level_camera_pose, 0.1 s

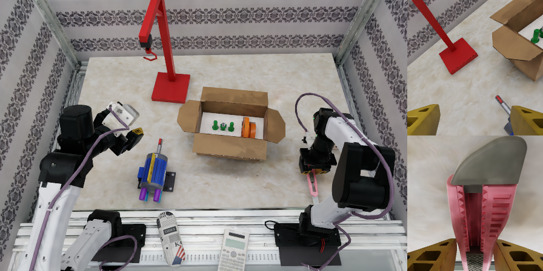R 348 910 367, 2 98 -20, 100 -2 -1, 29. L -215 666 416, 41 53 74, 73 30 -62, 56. Camera 956, -2 87 49, 100 2 0
R587727342502598480600498499029 L446666354541553574573530438056

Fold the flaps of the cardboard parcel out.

R587728342501598480600499499000 L447666354542552574572530438057
